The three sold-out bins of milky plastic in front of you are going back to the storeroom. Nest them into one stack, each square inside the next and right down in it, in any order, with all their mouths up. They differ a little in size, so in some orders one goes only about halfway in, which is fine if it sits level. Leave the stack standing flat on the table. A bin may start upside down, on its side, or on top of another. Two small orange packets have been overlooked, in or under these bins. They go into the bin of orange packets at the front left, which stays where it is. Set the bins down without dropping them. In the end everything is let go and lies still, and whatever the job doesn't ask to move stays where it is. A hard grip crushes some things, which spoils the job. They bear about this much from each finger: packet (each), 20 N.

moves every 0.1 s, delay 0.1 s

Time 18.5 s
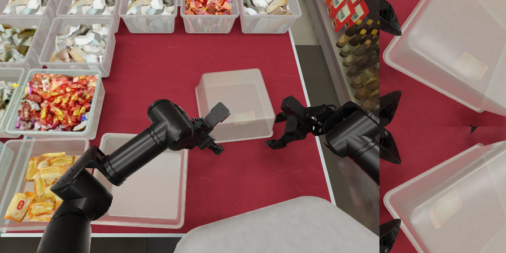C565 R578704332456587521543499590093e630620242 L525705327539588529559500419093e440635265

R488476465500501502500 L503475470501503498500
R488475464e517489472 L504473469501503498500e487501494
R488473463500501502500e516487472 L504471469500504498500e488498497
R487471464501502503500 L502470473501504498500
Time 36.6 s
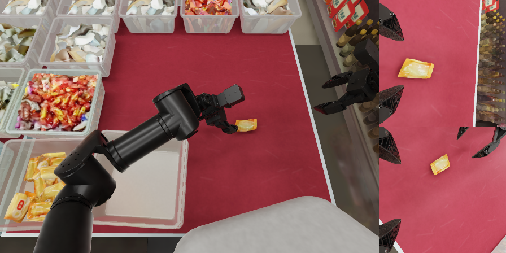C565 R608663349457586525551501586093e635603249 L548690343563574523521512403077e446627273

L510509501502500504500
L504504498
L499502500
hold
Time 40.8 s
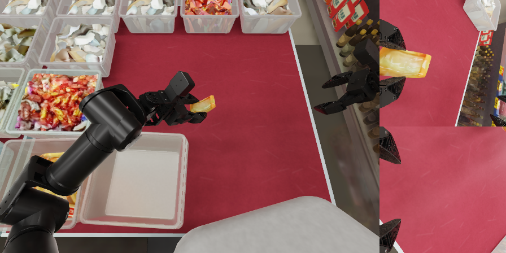C565 R608663349457586525551501586093e635603249 L507662340565564541551504414044e415629254

L436468496499491494500
L435474492499492495500
L434478490499492497500
L434484485499493498500e471487458
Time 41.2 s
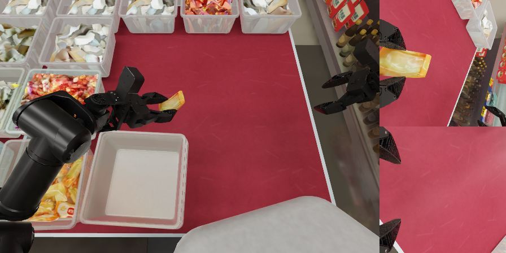C565 R608663349457586525551501586093e635603249 L481652336565561546560497420044e402625238

L434487482499494499500e474486455
L434493479497494500500
L434494478497494501500
L435499475498494502500
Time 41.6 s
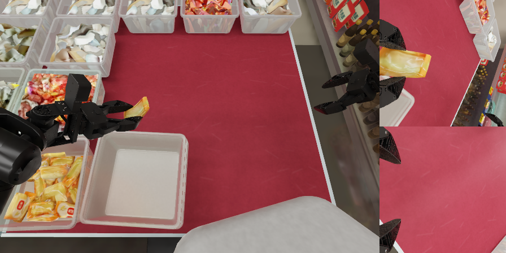C565 R608663349457586525551501586093e635603249 L455649327562562548566493425044e393619220

L437504473498495504500
L440510469497496505500
L441512467497497505500
L442514466497497505500
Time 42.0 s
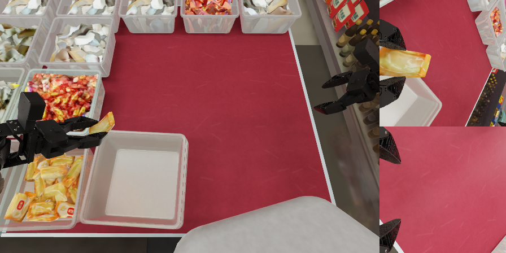C565 R608663349457586525551501586093e635603249 L431653313556568548569494428044e391616203

L441516466497496505500
L443519465497497506500
L444521464497497506500
L446523462496497507500
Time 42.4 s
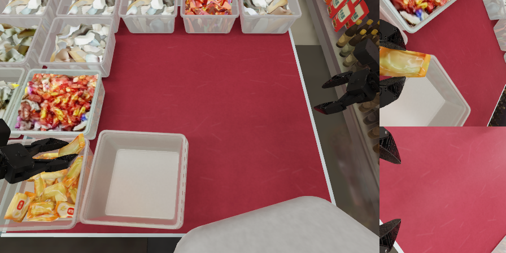C565 R608663349457586525551501586093e635603249 L408661299548575546571497430044e394614188

L446525461496498507500
L448525462497499507500
L449527463497498507500
L460533470498498506500
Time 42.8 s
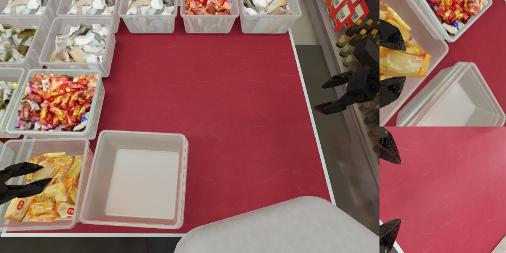C565 R608663349457586525551501586093e635603249 L390670285540581543572501431044e397612179

L469538477498498504500
L484546486
L494551493e506517505
L501546497e506518507
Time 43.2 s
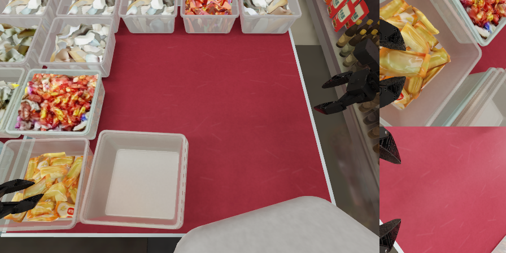C565 R608663349457586525551501586093e635603249 L379689277535584541573504432044e399615177

L502538500
L501524501
L501514501
L500505502501500501517
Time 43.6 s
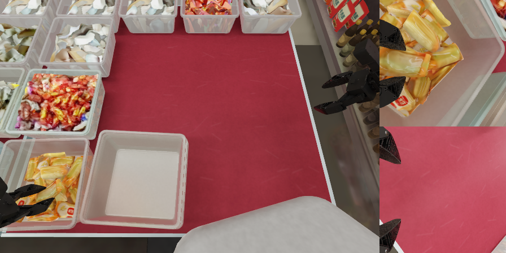C565 R608663349457586525551501586093e635603249 L379700277535584541573502432044e400619179

L500501501501500501517
L501499501500500500513
L501499501500500500505
L501499502
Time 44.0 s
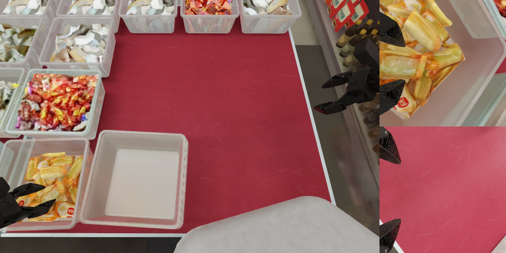C565 R608663349457586525551501586093e635603249 L379701277535584541574503432059e400619179

L501499501
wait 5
L500489501
L500478501
L499458501
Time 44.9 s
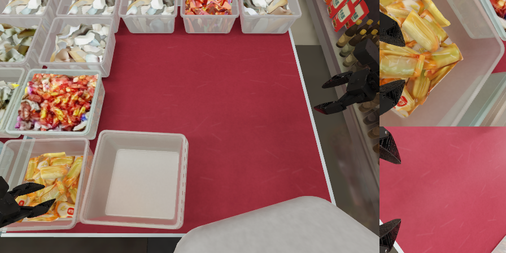C565 R608663349457586525551501586093e635603249 L380698277535584542573503432059e400618179

L499444500
L498437501
L498438501
L498452501
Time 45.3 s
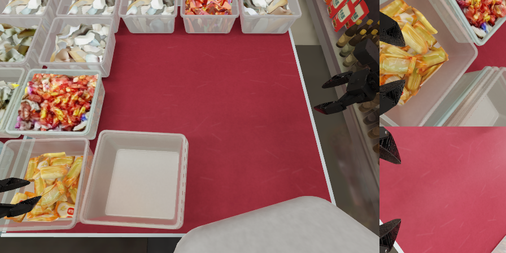C565 R608663349457586525551501586093e635603249 L380673276535584541574502432059e399613175

L498466502
L499484501
L499494501
L501500499
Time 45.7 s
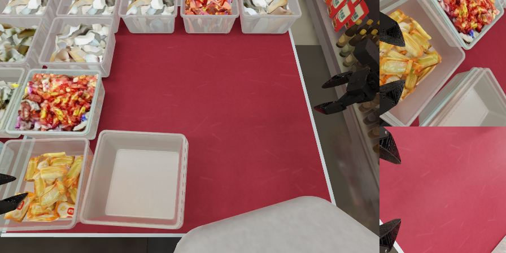C565 R608663349457586525551501586093e635603249 L379665277534584542573504432059e398610175

hold
hold
hold
hold
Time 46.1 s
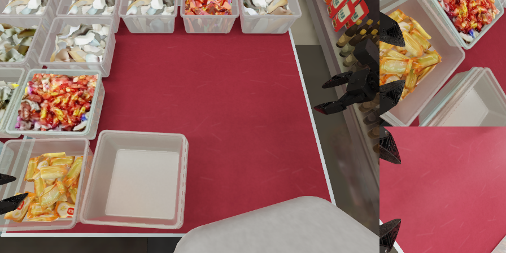C565 R608663349457586525551501586093e635603249 L379665277535584542573504432059e398610175

hold
hold
hold
hold
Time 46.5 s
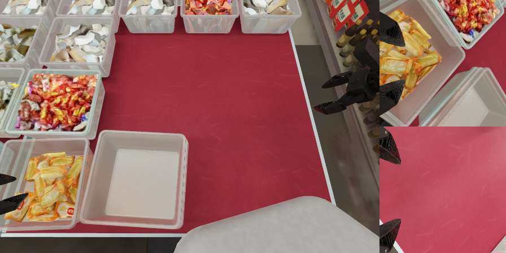C565 R608663349457586525551501586093e635603249 L379665277535584542573503432059e398610175

hold
hold
hold
hold
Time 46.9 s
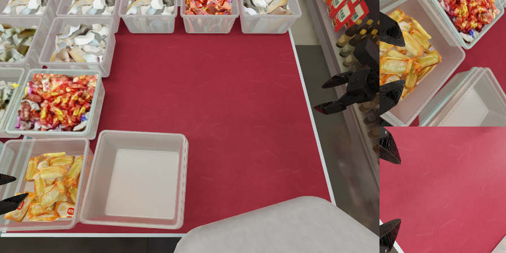C565 R608663349457586525551501586093e635603249 L379665277535584542574503432059e398610175

hold
hold
hold
hold
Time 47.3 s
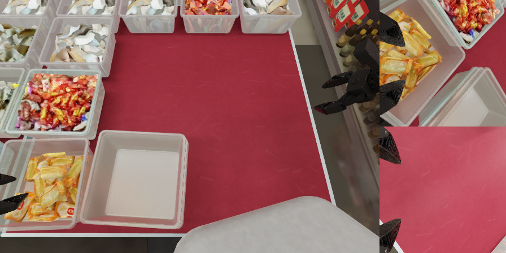C565 R608663349457586525551501586093e635603249 L379665277535584542574503432059e398610175

done
